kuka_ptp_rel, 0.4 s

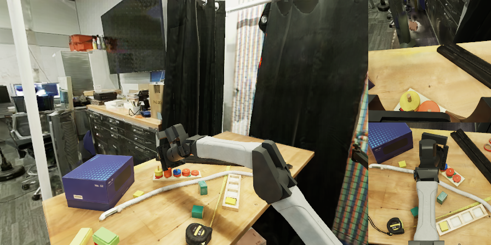R joints 4 136 130 -26 14 7, 641 10 57, 84 -18 -51, -20 -98 3, 50. Camera 66 440 447, 71 -66 -25, -69 -73 -4

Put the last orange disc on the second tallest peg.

PTP_REL {A1 0.05, A2 0.27, A3 0.72, A4 -0.43, A5 -0.24, A6 -0.11}
GRIP(46.1)
